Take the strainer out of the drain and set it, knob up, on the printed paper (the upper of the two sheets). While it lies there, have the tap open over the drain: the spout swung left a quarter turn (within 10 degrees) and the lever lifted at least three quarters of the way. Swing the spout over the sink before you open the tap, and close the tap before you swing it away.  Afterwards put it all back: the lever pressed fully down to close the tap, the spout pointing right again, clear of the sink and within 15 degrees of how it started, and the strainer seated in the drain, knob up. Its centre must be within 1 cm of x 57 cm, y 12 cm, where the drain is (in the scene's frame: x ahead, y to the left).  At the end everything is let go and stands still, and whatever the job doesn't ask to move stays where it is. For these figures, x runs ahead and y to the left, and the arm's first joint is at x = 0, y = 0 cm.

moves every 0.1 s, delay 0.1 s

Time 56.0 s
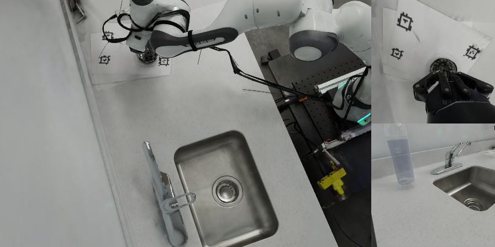C573 R468795413494600502592505538013e588705388

R499500500500500500488
R499500500500500500488
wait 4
R499497500
R499494500
R500486500
R501479500
R506473493
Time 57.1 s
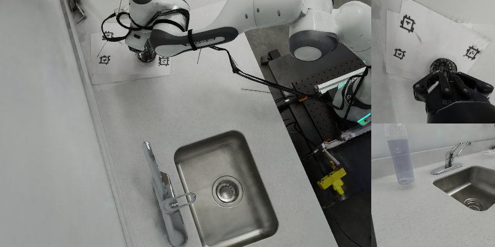C573 R467793414493600502592506538013e589705388

R512470486
R516473482
R519480482
R521487485
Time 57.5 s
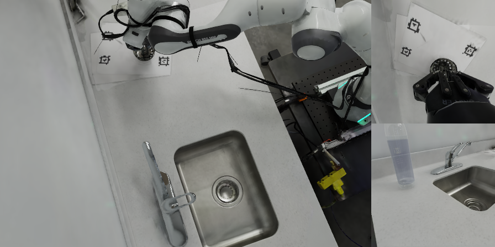C573 R466786411491600502592508538013e589702387

R521492488
R520494490
R519494490
R518493490
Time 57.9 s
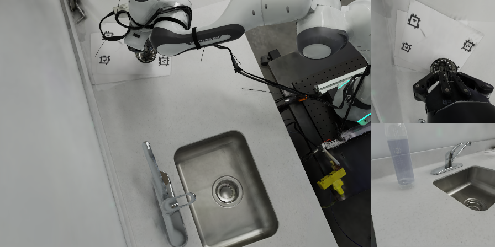C573 R468784408492600501592506538013e591698386

R516494492
R514495494
R512496497
R511498498
